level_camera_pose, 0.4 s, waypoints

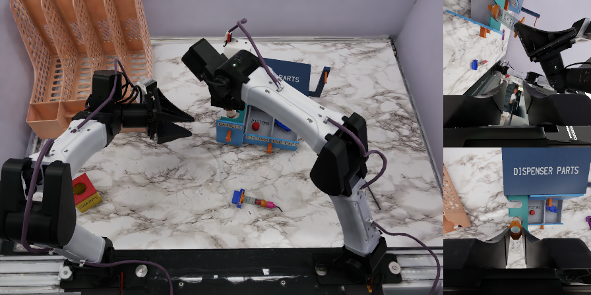R 27 739 561, 13 76 64, 98 -2 -19, 28. L -80 711 469, 95 25 20, 18 -93 32, 39. Camera 917, 1 87 50, 100 -1 0
R507685390513576564598498481028 L480678367595525520518407532039

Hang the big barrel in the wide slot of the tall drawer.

R507696393513579560598498481000
